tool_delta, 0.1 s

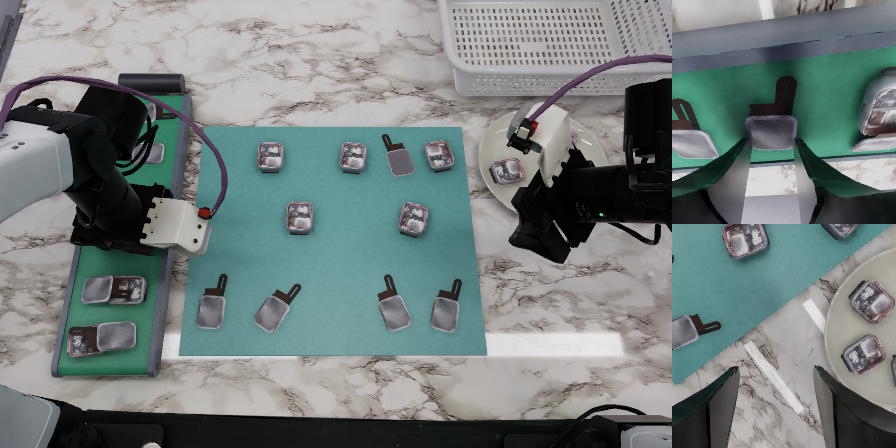R 239 593 267, -52 78 35, 57 1 82, 59. L -289 665 272, -1 100 0, -13 0 -99, 34. Camera 704, 1 92 40, 100 -1 0

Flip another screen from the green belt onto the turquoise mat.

R501498501503503499501 L501500492500501500491
